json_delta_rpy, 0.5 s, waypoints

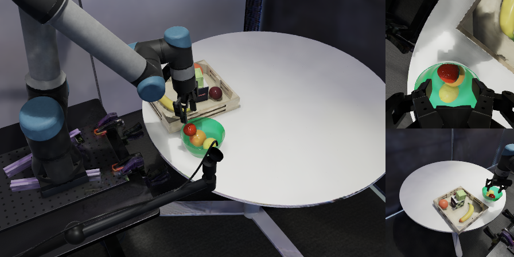R 443 -24 141, 5 -12 -99, 79 61 -3, 62. Camera -17 -952 1096, 32 63 -70, 89 -46 -1

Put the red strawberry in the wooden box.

{"arm": {"position": {"x": 0.9, "y": -12.9, "z": -63.6}, "rotation": {"roll": 1.1, "pitch": -1.6, "yaw": -3.5}}}
